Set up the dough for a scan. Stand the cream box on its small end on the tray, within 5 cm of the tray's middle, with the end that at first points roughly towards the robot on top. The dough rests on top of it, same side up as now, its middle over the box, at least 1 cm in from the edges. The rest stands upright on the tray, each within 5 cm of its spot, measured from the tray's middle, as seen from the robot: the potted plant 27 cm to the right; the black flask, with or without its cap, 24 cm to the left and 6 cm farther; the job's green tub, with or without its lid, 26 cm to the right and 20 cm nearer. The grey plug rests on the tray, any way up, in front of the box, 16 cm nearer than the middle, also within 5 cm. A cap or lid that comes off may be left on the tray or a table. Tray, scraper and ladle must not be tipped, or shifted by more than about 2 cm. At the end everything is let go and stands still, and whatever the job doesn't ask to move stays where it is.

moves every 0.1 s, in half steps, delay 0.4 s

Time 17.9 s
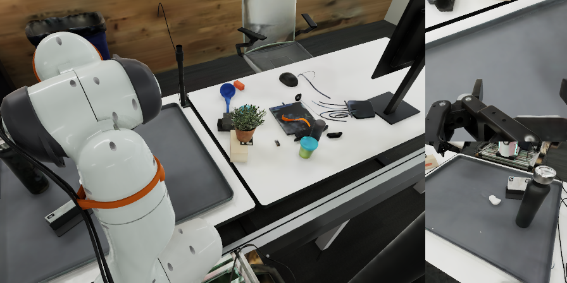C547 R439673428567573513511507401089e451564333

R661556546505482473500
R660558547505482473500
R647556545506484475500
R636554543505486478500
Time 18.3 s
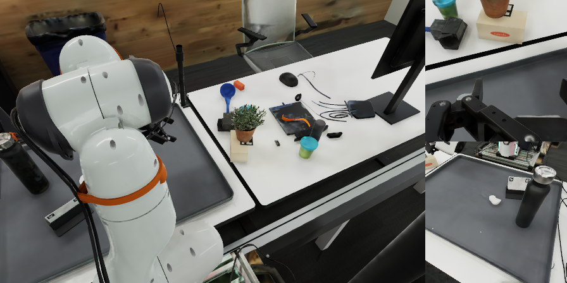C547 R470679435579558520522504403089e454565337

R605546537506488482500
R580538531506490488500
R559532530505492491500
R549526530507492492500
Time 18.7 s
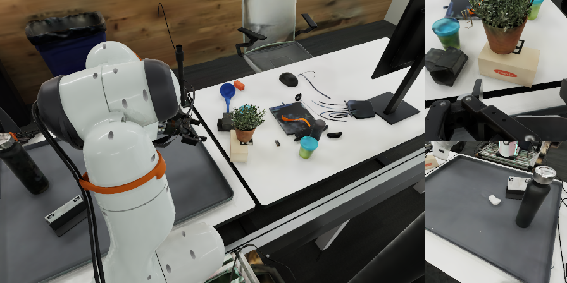C547 R495685442586544527530500405089e456569344

R529520528506494498500
R515518522506496501500
R502514519505496503500
R498510517507496505500
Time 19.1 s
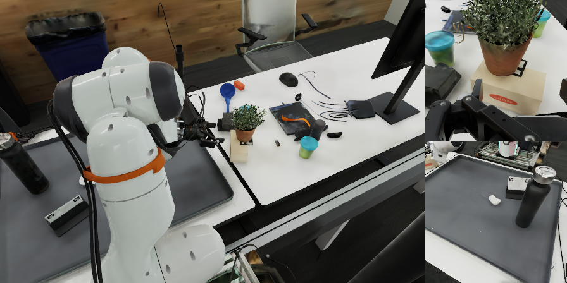C547 R507689444588537530534497406089e457572348

R497510515507498505500
R497510512505498506500
R499508511
R499506508
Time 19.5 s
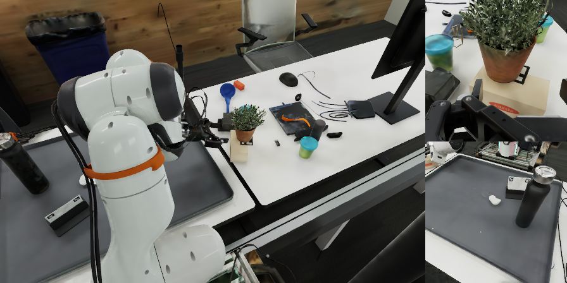C547 R510690445588534532535497406089e457574351

R498504504
hold
hold
hold
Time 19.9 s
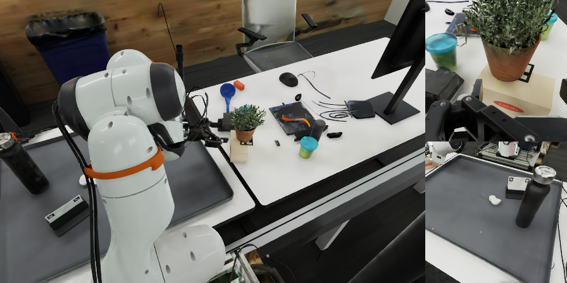C547 R510691447587536533535499407089e457574351

hold
hold
hold
R517504505
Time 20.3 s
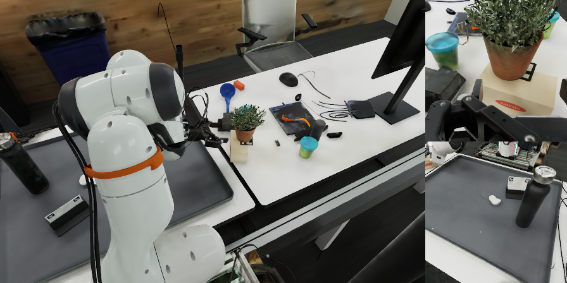C547 R510692447587536533536500407089e456575351

R531510511
R548518518
R558526525
R562528527
R559530527
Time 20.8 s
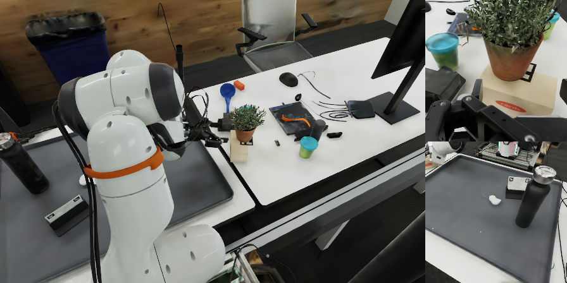C547 R511691447587536533536500407089e457575352

R552528528
R545526525
R541524523
R537522522
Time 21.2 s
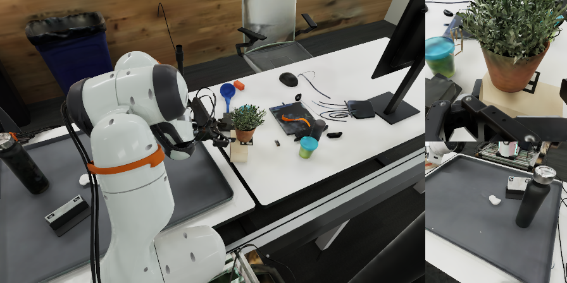C547 R519694450587536533536499407089e458578355

R535520518
R534518517
R530518515
R530516515
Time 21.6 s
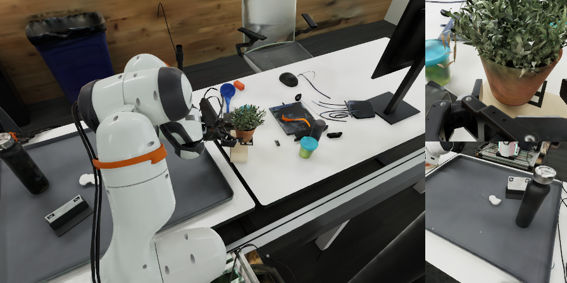C547 R526697453587536533536499407089e460581358

R526516513
R524516514
R516512510
R511510507
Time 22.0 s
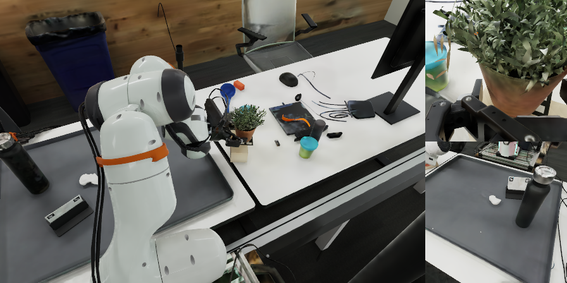C547 R531699455587535533536499407089e461584361

R507506505
R504506505
R504504502
R504504502
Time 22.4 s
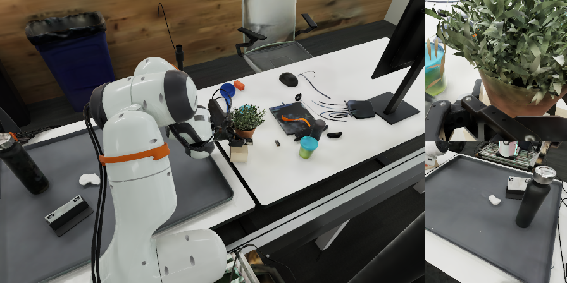C547 R533700456588535533536499407089e462585362

R504504502
R503504500
hold
R497502500
R496502501
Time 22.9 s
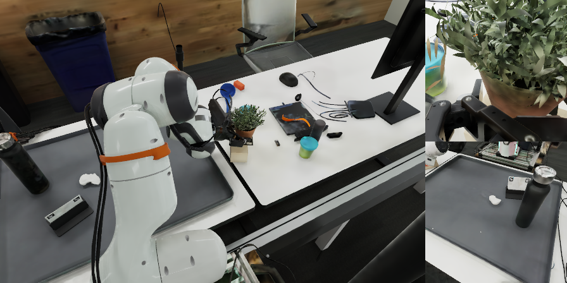C547 R534700456587536533536499407089e462586362

hold
hold
hold
hold
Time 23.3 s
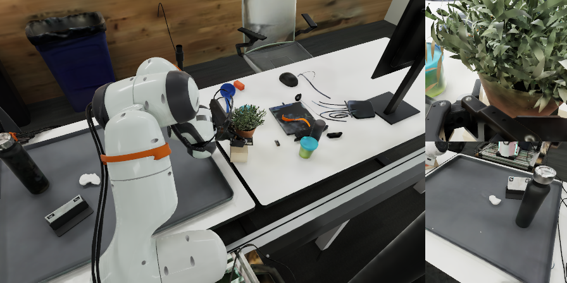C547 R534701456587536533536500407089e463586362

hold
R500498500502500499460
R499498498502500499460
R499498498500500497460
R500498497499500498460
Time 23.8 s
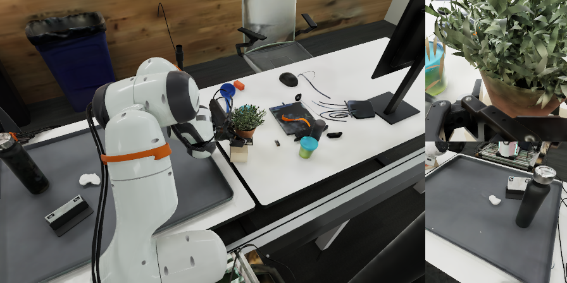C547 R534701456587536533536500407089e463586363

R493482495499500498460
R487466493499500498460
R480452490
R476438489
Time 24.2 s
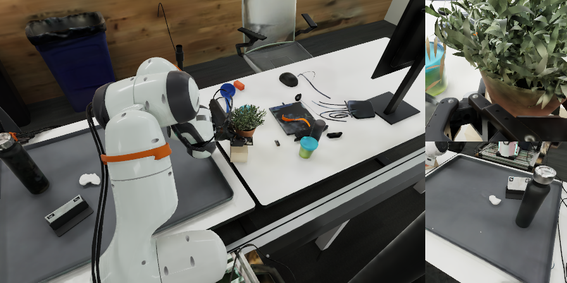C547 R534701457587536533536500407079e463586362

R480442485
R488452479
R493464475
R497472474
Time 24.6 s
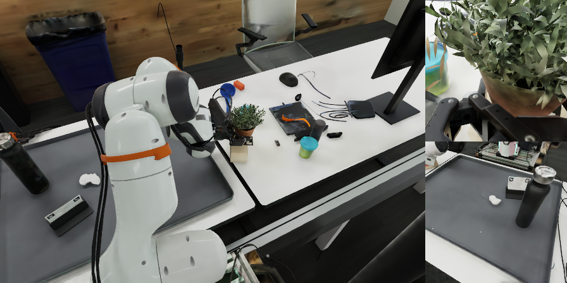C547 R532699458587536534537501407079e463585362

R497474477
R497474480
R496476482
R497482487
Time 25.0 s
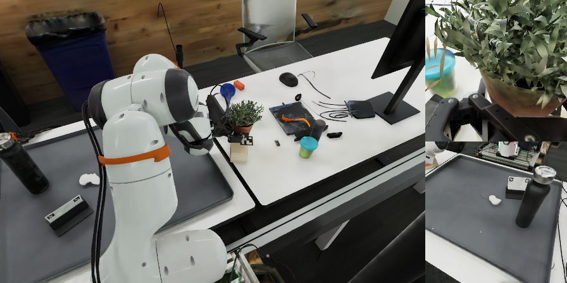C547 R531697458586536535537502407079e463583360

R498490491
R502498496
hold
R502504503
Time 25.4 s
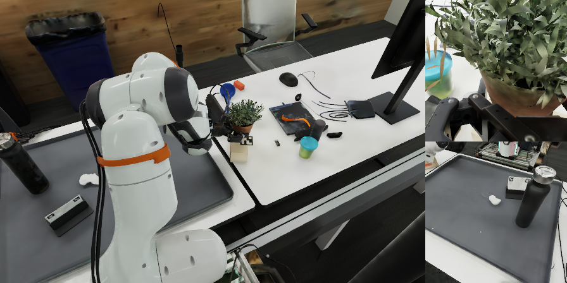C547 R530694456587536534536500407079e463581359

R502504503
R502504506
R502504506
R502504506
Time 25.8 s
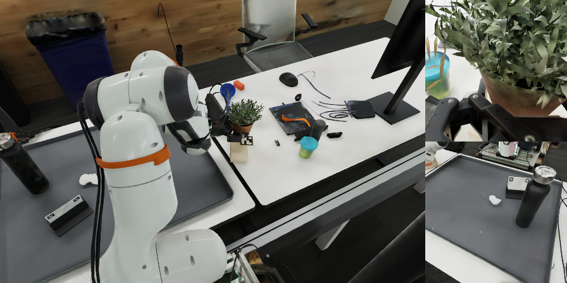C547 R530693454587536533536499407079e463580357

R502504506
R501504504
R499504506
R499504506
R499502506
R502502506
R502500506
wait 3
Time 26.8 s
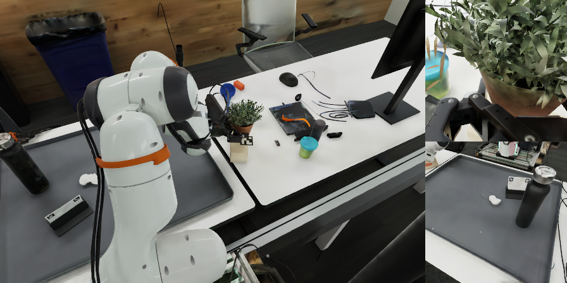C547 R530693455587536533536499407079e462580358

hold
hold
R476498496501498502490
R455496492501494502490
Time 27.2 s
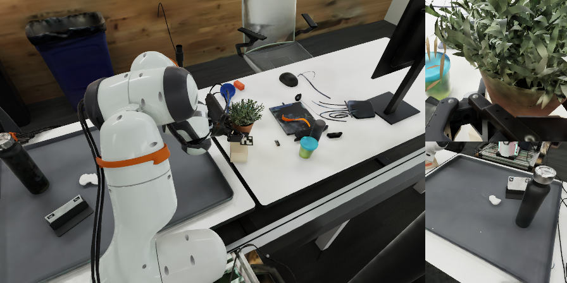C547 R530693455587536533536499407079e462580358

R420496486501490502490
R393494477501486502490
R366496466500484500490
R349494456500482500490
R340498453502482499490
R340500448502484499490
R342504448500484500490
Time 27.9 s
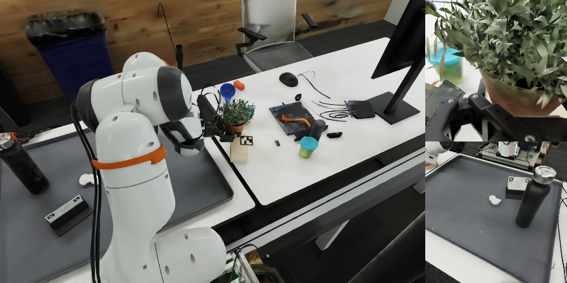C547 R520695456585536538541499409079e459580357

R345508449500486500490
R352512451501486502490
R357518455503488500490
R383524462502490499490
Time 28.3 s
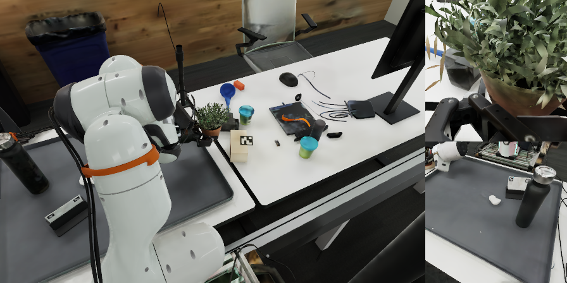C547 R495697453581536546550499413079e451578353

R407530469502492499490
R437536478500494497490
R457540488
R475538494
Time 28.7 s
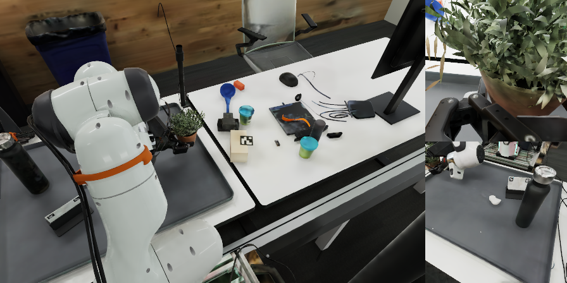C547 R471701448577537553557500418079e444579350

R484538500
R490532500
R493526501
R494518499
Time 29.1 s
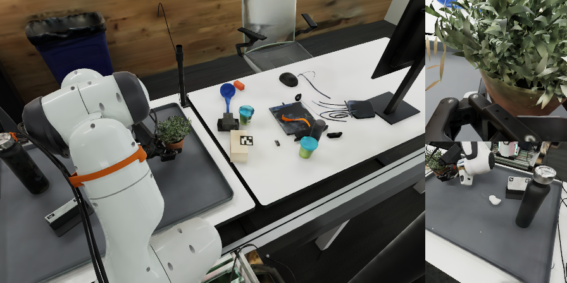C547 R460707444575537555560499420079e439582350

R494514499
R494506499
R494500499
R493500498
